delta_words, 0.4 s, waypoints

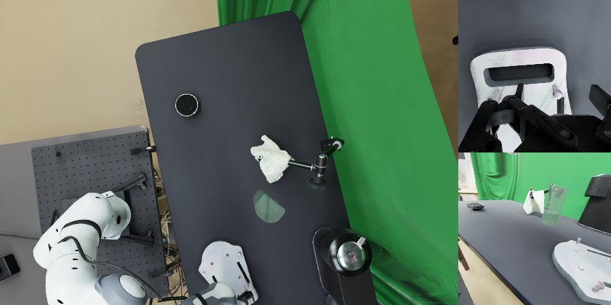R -4 1344 -525, 0 100 1, -92 1 -39, 84. Camera 1379, 0 100 4, 100 0 0

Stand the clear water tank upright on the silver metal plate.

R right 2 up 52 away 10 ccw 1
